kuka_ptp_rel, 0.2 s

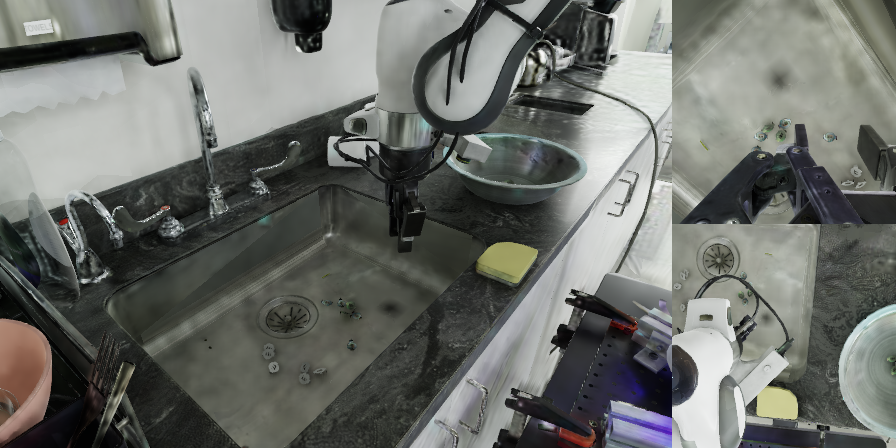R joints -7 2 15 -146 0 148 -37, 452 60 190, 0 0 -100, -69 73 0, 40. Camera 193 590 572, 50 -69 -52, -82 -57 -3

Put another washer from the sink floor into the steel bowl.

PTP_REL {A1 2.09, A2 4.38, A3 -0.14, A4 1.89, A5 -2.02, A6 2.29, A7 3.16}
GRIP(40.1)
